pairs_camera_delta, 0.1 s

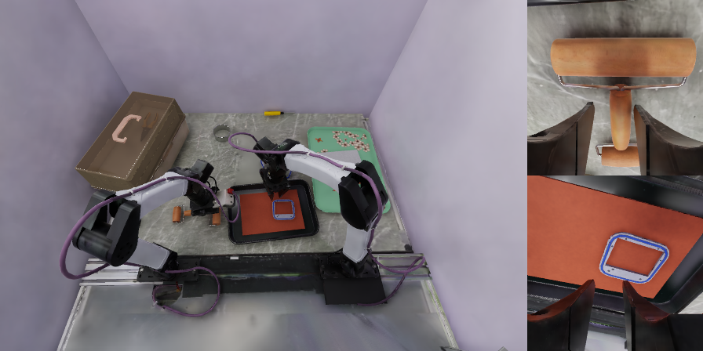R 43 72 855, -11 43 90, 94 -26 24, 31. L -229 127 878, 20 48 86, 11 86 -50, 39. Camera 862, 2 -50 -86

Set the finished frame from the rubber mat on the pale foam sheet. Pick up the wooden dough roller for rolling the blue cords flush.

R: position x=-6 y=+33 z=+7 rotation rx=-6.3 ry=+12.7 rz=+13.0 grip=-2 | L: position x=+4 y=+12 z=+11 rotation rx=-0.7 ry=+0.0 rz=+1.3 grip=-1
